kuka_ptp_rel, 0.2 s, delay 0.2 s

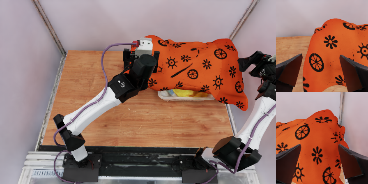R joints -39 80 91 -25 -39 3, 379 -471 397, 98 2 -20, -2 -98 -21, 87. L joints -54 99 111 -29 -51 -11, 378 14 403, 98 -2 -20, -2 -100 -3, 87. Camera -111 28 985, 48 -1 -88, 1 -100 2

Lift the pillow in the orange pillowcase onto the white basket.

R: GRIP(87.6)
L: PTP_REL {A1 -0.01, A2 -0.12, A3 -0.20, A4 0.12, A5 0.00, A6 0.00}
L: GRIP(87.6)
